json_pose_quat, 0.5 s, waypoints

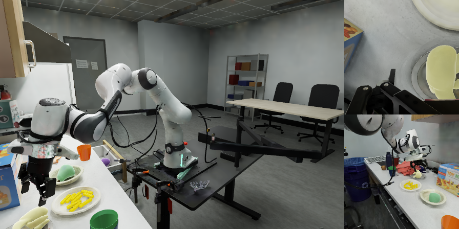R 765 62 286, 24 -17 -96, -31 92 -24, 88. Camera 869 803 707, -71 -67 -22, -69 73 0
{"arm": {"position": [0.765, 0.062, 0.286], "rotation": [0.103, -0.169, 0.974, -0.106], "gripper": 0.088}}

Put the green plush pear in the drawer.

{"arm": {"position": [0.632, -0.109, 0.302], "rotation": [0.023, -0.230, 0.973, -0.025]}}
